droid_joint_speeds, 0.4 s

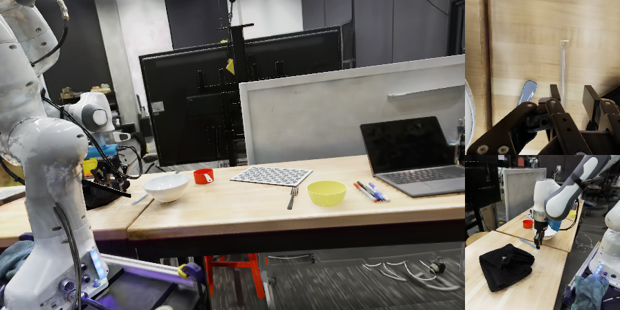R joints -13 -14 45 -160 17 149 -5, 332 180 73, 1 0 -100, -35 94 0, 32. Camera -378 -590 367, 90 37 -23, 35 -93 -12

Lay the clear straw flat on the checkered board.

[-0.16, 0.27, 0.08, -0.03, -0.34, 0.27, 0.19, 0.65]
